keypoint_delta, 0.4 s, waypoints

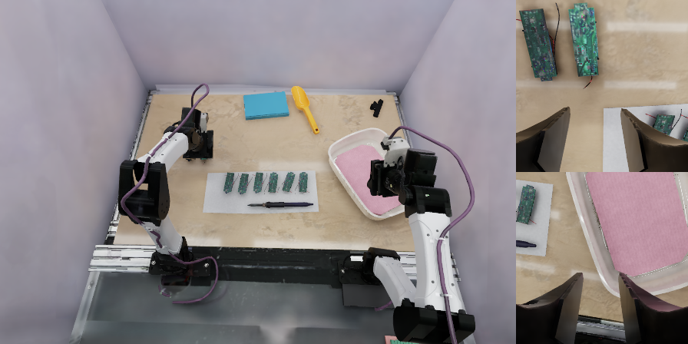R 339 765 376, -10 72 69, 99 0 14, 39. L -226 898 557, 3 89 45, 100 -2 -2, 54. Camera 977, -2 88 48, 100 2 0

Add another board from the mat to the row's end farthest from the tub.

R500500500496500499505500501 L591504414509493505519496516
